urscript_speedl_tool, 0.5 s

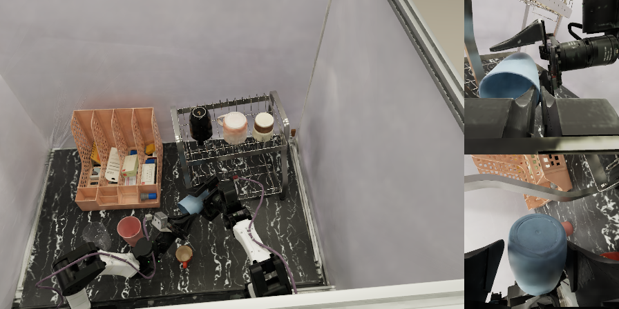R -136 1201 642, -66 45 60, 32 89 -32, 88. L -137 1184 573, 59 -29 76, 69 -32 -65, 5. Camera 1419, 0 82 57, 100 0 0

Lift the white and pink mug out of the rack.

speedl(in_tool([0.027, -0.018, -0.096, -0.07, 0.12, -0.18]), a=5) # right
rq_move(0) # right
speedl(in_tool([0.018, -0.026, -0.031, 0.07, -0.19, 0.04]), a=5) # left
rq_move(255) # left
